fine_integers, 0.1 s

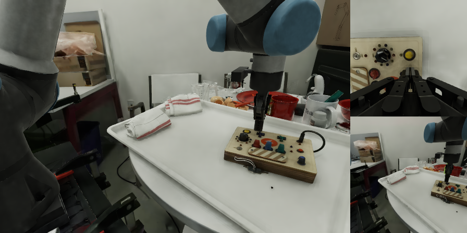R 561 -162 67, 0 0 -100, 95 30 0, 1. Camera 80 -363 313, 59 70 -40, 75 -66 -6
56121,-16236,6746,-18546,-25302,21,117

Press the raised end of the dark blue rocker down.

56053,-16125,6446,-18483,-25307,27,0
